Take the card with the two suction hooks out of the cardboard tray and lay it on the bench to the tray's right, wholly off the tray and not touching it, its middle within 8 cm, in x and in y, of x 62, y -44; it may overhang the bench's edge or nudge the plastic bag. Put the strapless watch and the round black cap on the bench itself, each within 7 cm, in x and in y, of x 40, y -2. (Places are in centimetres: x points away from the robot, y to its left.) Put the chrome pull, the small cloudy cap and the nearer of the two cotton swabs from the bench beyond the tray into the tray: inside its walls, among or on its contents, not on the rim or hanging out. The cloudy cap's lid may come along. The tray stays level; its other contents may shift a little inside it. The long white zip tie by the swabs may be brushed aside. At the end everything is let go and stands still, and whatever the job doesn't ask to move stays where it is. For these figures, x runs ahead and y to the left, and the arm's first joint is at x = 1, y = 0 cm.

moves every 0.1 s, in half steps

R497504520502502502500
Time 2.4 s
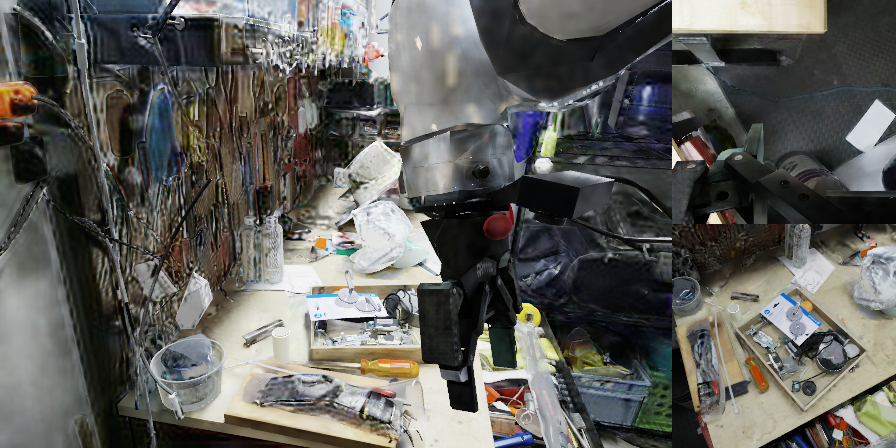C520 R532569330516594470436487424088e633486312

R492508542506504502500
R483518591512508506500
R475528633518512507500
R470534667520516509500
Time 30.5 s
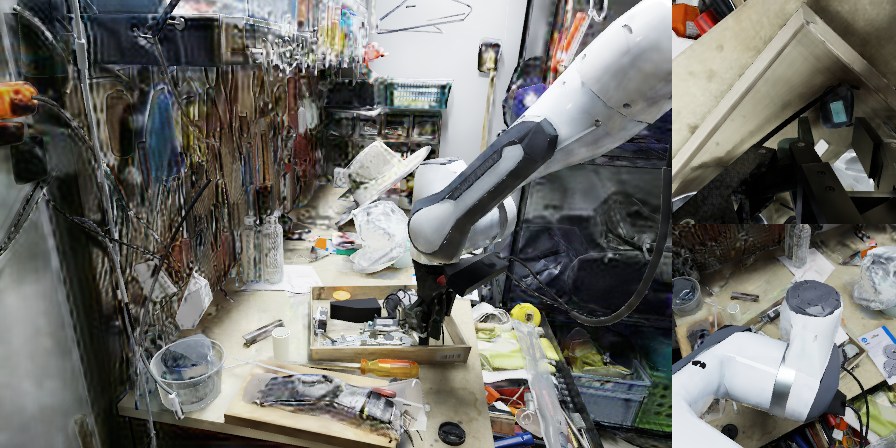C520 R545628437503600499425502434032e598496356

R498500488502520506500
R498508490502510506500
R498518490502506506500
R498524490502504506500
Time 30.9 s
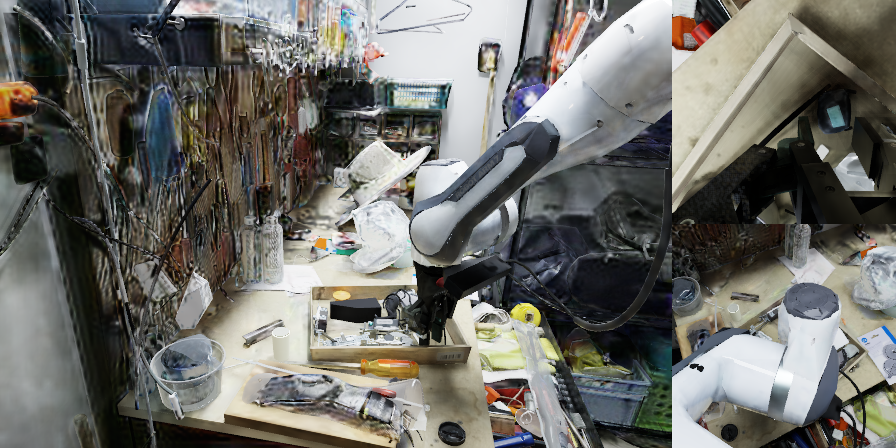C520 R546629436503600500422502438032e598496356

R498526490502504506500
R496522494502504506500
R494516496502504506500
R494514498500502506500
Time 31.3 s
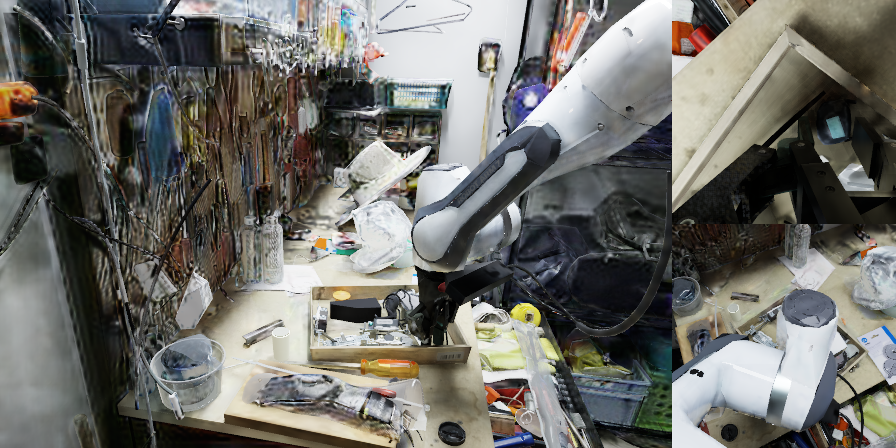C520 R546630435503600500422502438032e598496356

R494512500500502506500
R492512500500502506500
R492512500500502506500
R494510500
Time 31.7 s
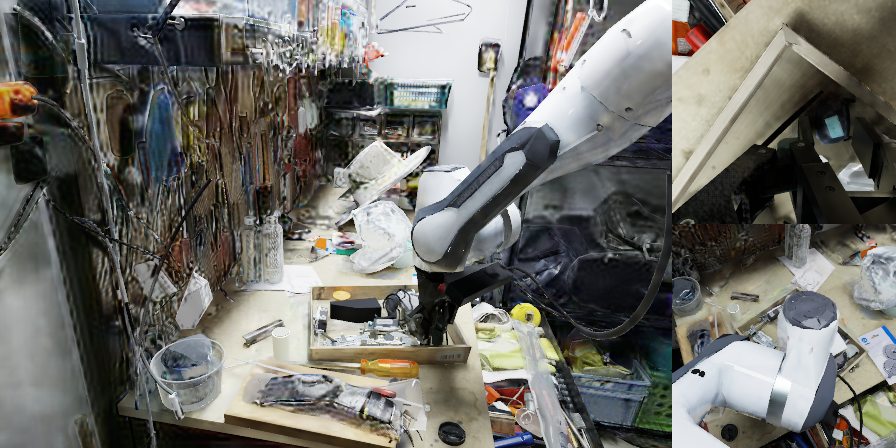C520 R545631435502600500421501439032e598496356

R496508500
R498504500
hold
hold
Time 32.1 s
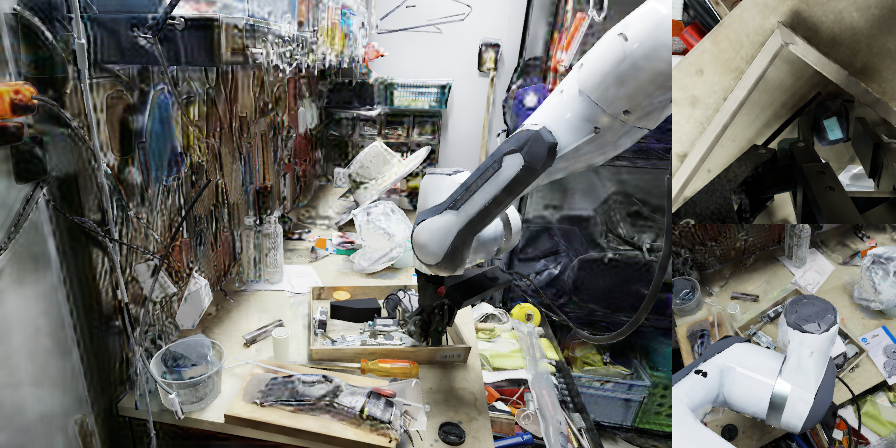C520 R545632435501600500421500439032e598496356

hold
hold
R502498500500500500468
R502500500500500500468
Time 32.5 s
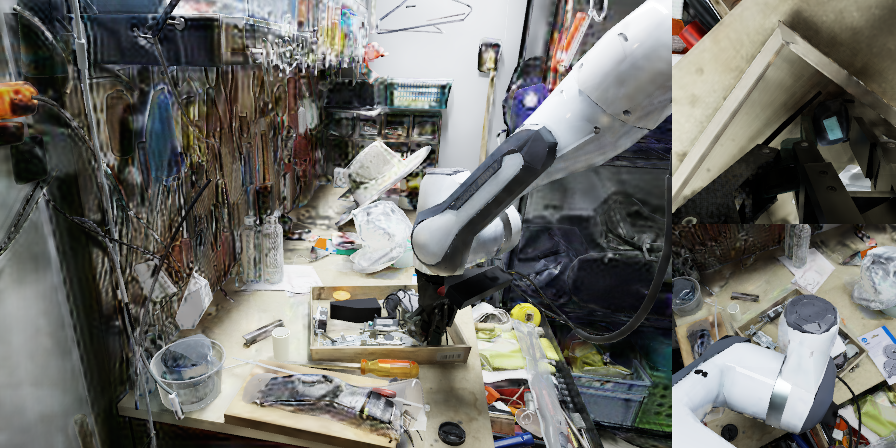C520 R545632435500600500421500439024e598496356

R502500500500500500471
R502500500500500500481
R500500500500500500482
R500500500500500500482
R504480496
R506460492
R506422490
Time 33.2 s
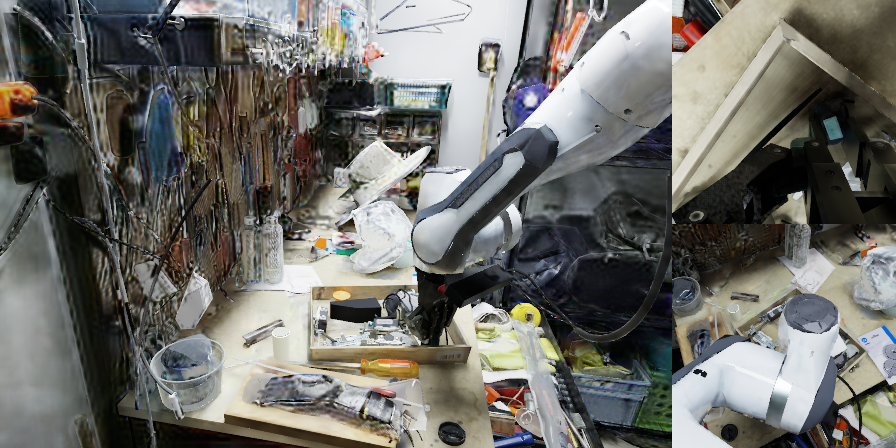C520 R545630435500600500421500439019e598496355

R507388486
R509388460498496498490
R510400438498492498490
R508438392498484498490
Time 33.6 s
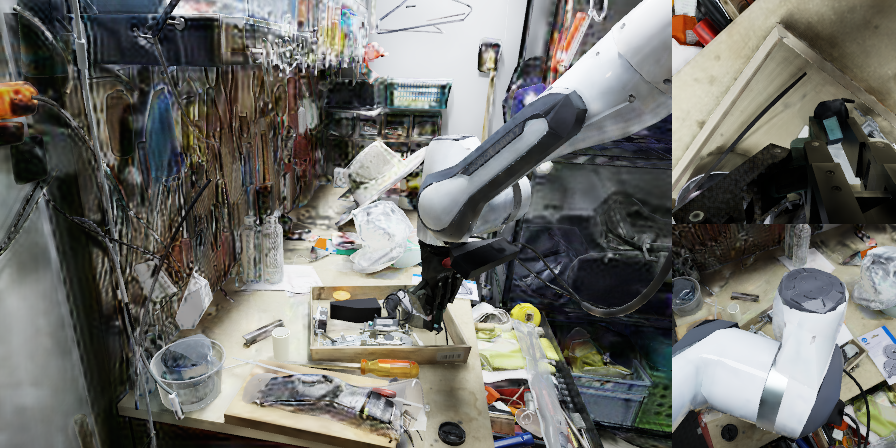C520 R545616432499600501422500437019e603491347

R509472350498476498490
R510496324498472496490
R513506317500470498490
R513528355502476500490
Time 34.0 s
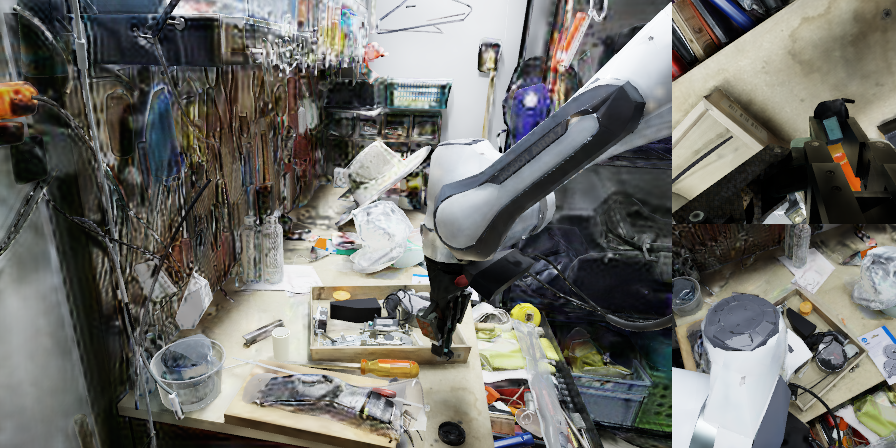C520 R544617410501600499432500427019e609487336

R516548393502482502490
R516570439502490502490
R511584470
R505572486
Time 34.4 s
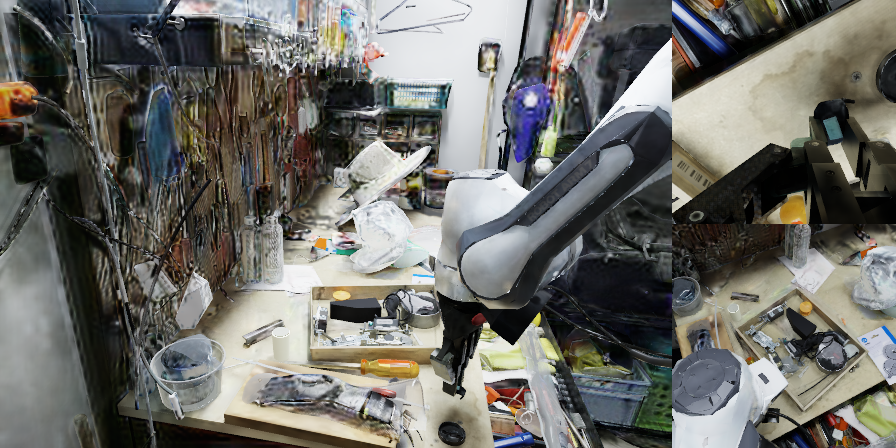C520 R547626399500600500436500423019e610486333

R500560494
R496536498
R494518502
R494506502
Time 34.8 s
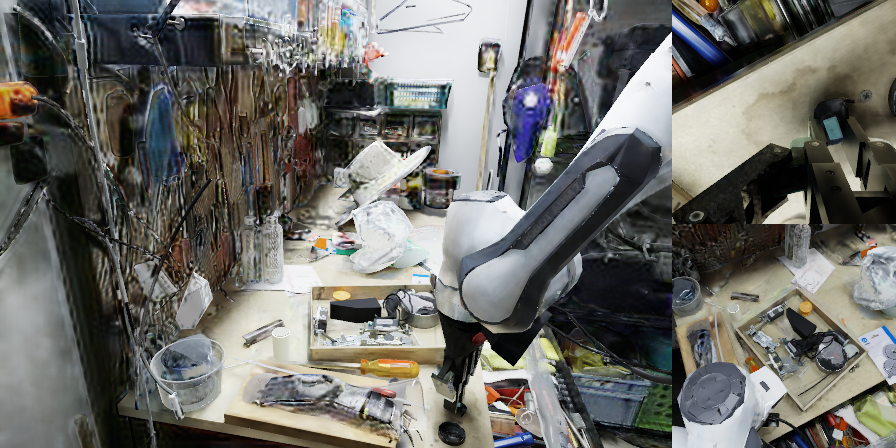C520 R547632398500600500436500423019e607487337

R494500502
R494500502
R494500502
R494500502
R494500502
R494500502
R496500502
R498500504
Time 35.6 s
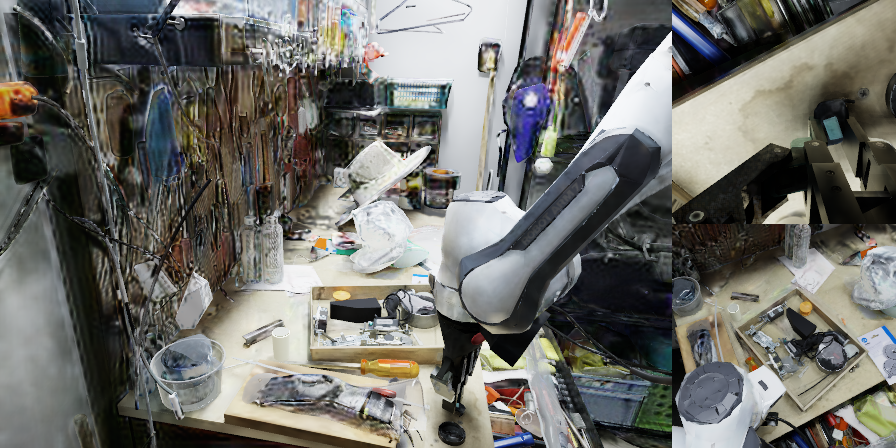C520 R547632398500600500436500423019e607488337

R498500504
hold
hold
hold
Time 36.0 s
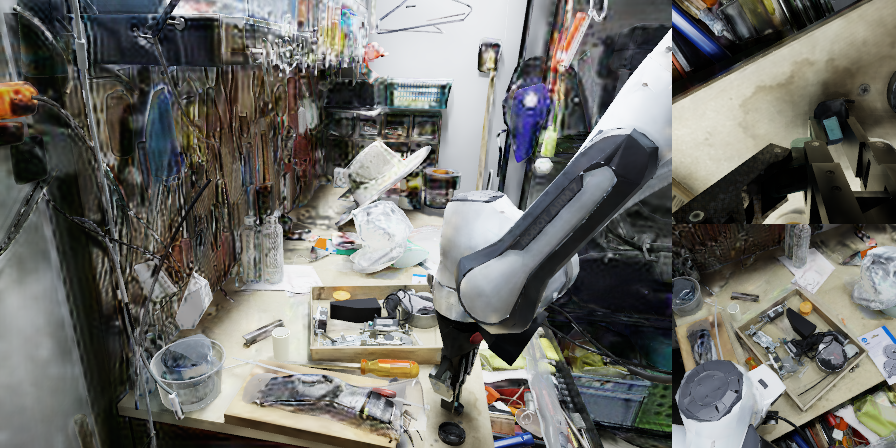C520 R546632399500600500437500423019e606488337

hold
hold
hold
R502498500500502498514
R502498500500502498512
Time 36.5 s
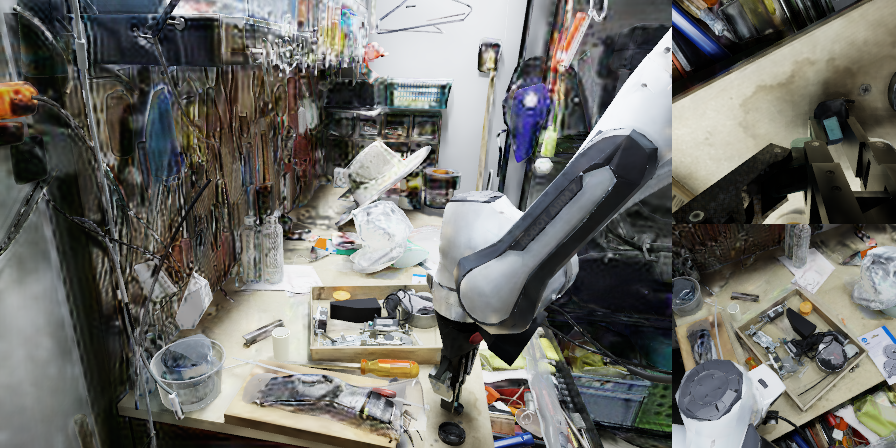C520 R546632399500600501437500423023e606488337

R502478500500502498512
R500456500
R476424509
R453398520
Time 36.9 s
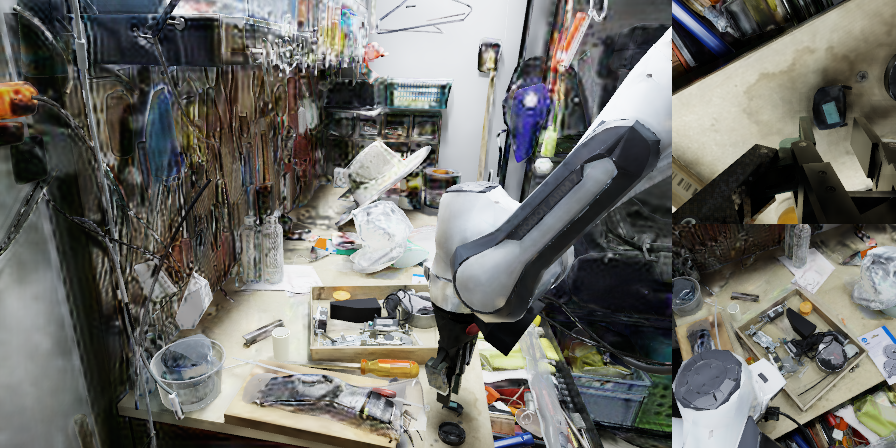C520 R545627401501600500436501423031e607487336

R409388535500496502500
R378390544500490502500
R350418555500476504525
R334448564500462506525
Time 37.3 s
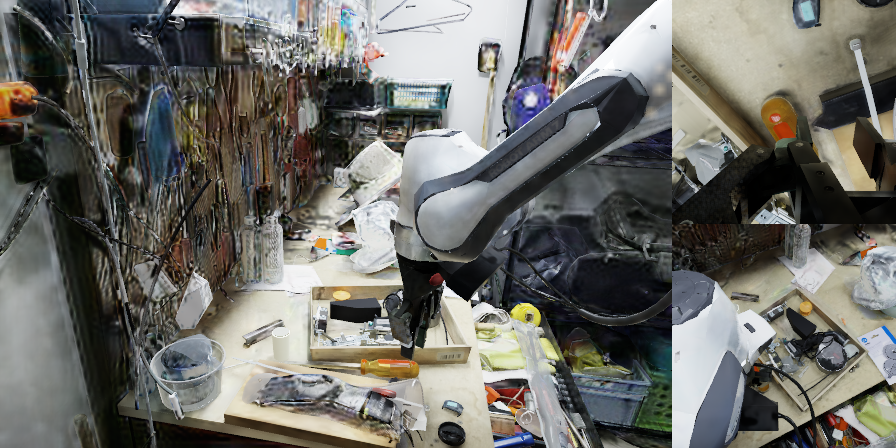C520 R528610408498600503441501419039e606488336

R325484572500446506522
R321506579500434506512
R317520583500432506500
R313522585500432506500
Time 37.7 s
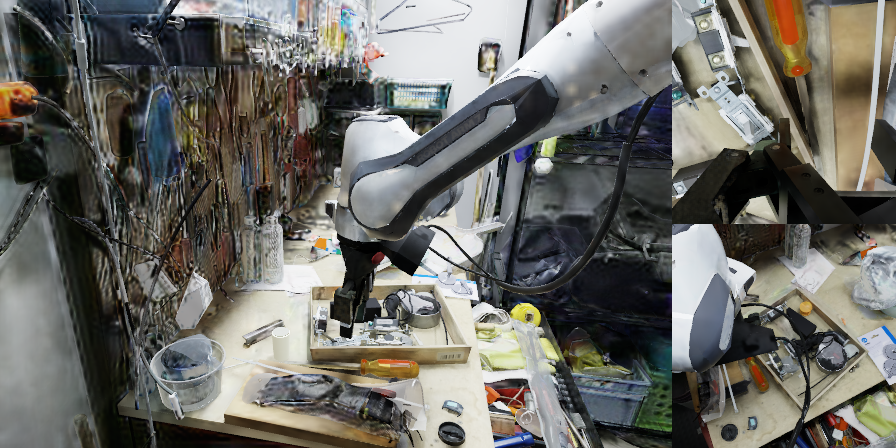C520 R504608418492600504466501406056e594495348

R319526583498446504500
R325528578498458504500
R356528565498474502500
R384526550498484500500
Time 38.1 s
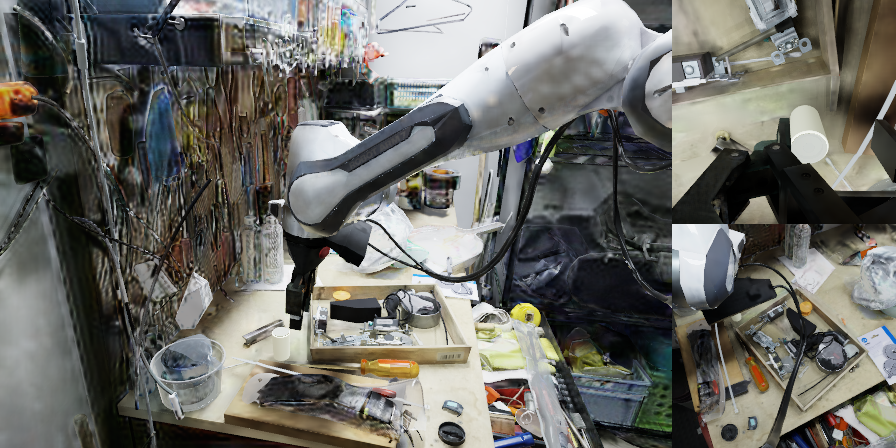C520 R482612428490599503483501401056e580507360

R425516533498488500500
R453506518498492500500
R474498507498492500500
R486494501498492500500
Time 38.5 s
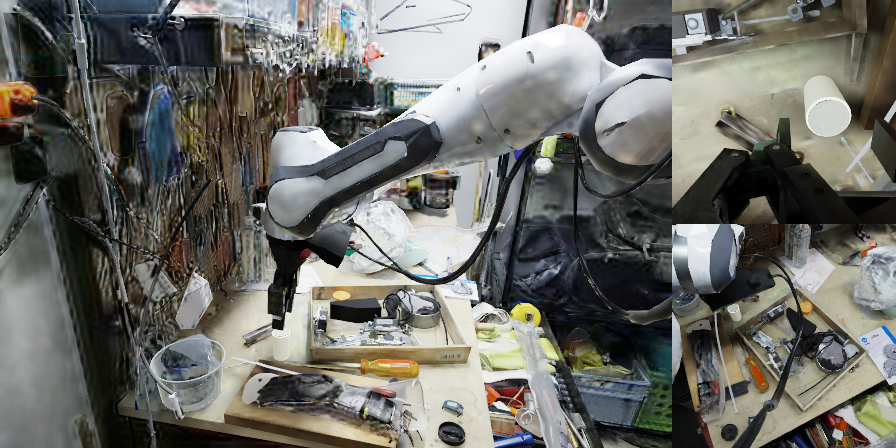C520 R475614432490599502484501401056e575514364

R490494496498492498500
R492494494498494498500
R494498494
R494500496
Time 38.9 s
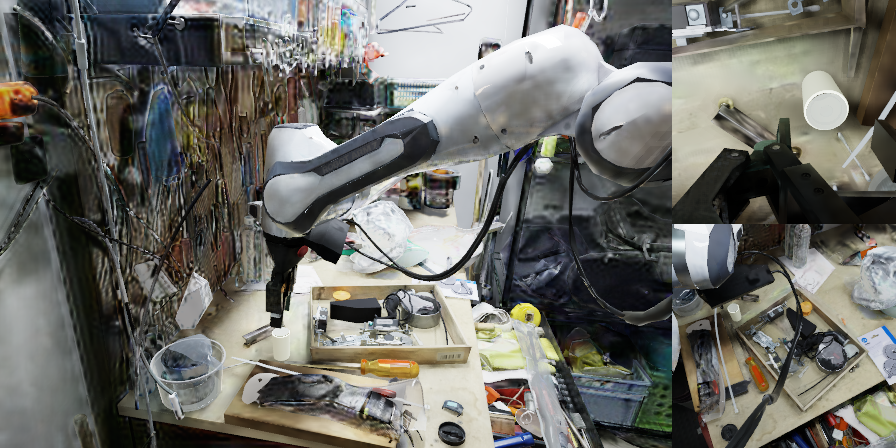C520 R474613432490600502487500401056e575515364

hold
hold
hold
hold
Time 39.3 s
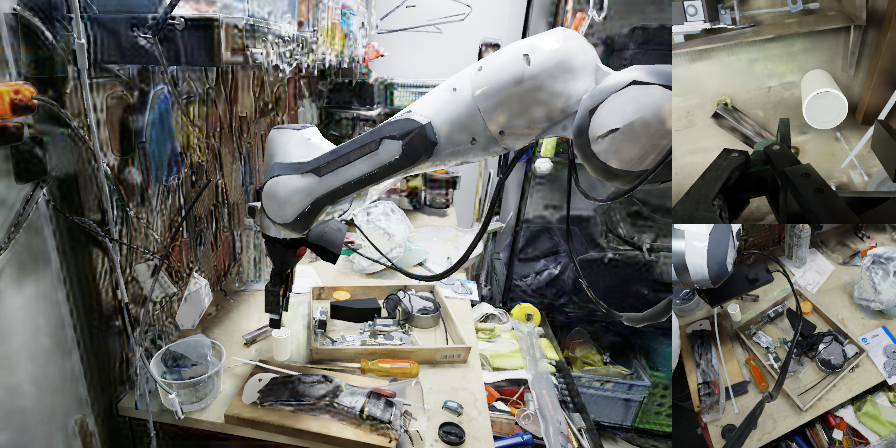C520 R474613432491600502487500401056e574515364

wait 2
R504518500
R504538502500498502500
R504554498
R504562496
R502546496
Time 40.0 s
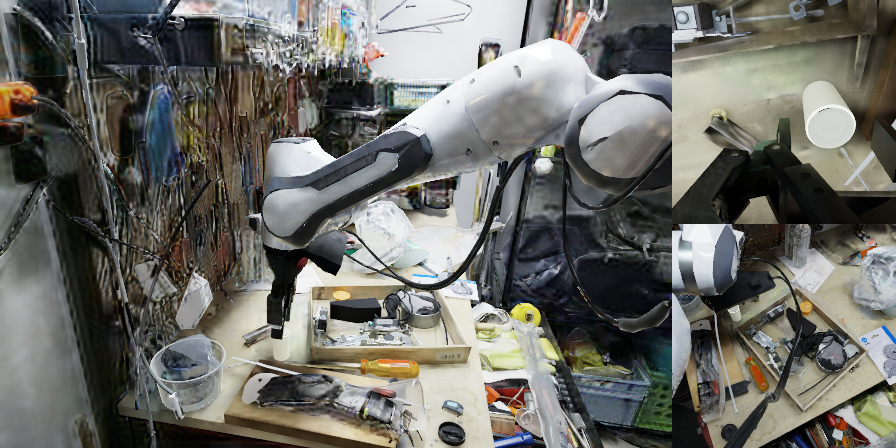C520 R475620431491600500488499401056e573517365

R502528498
R502510498
hold
hold
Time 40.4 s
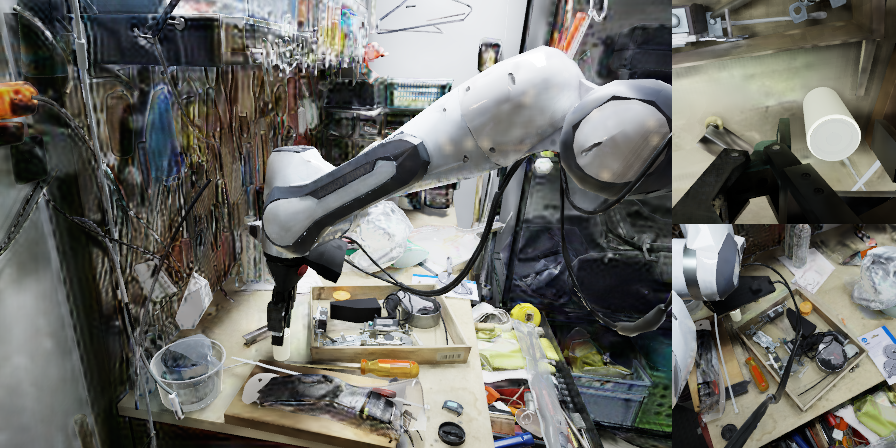C520 R475622431491600500488499401056e573518366

hold
R504500496
R506498496
R506494496
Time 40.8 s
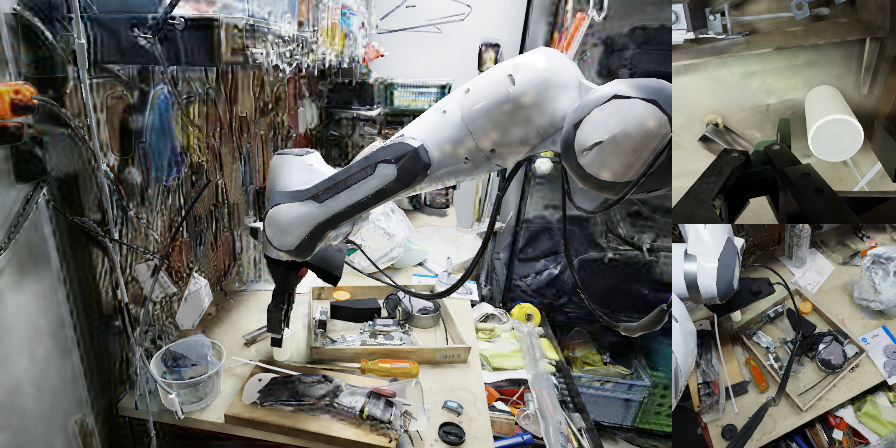C520 R474623432490599502488500401056e573518366

R506492496
R504494498500500500460
R502498498500500500460
R500502500500500500460
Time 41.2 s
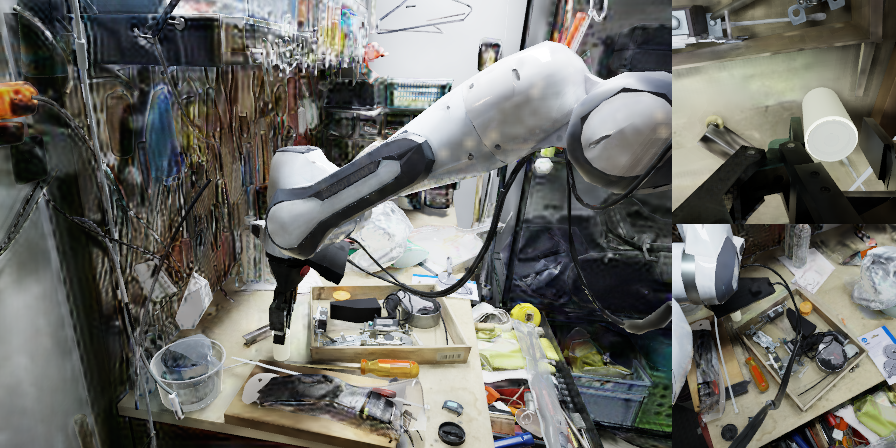C520 R475622431490599502488501401038e573517365

R498504500500500500460
R498504500500500500467
R498504500500500500468
R498504500500500500468
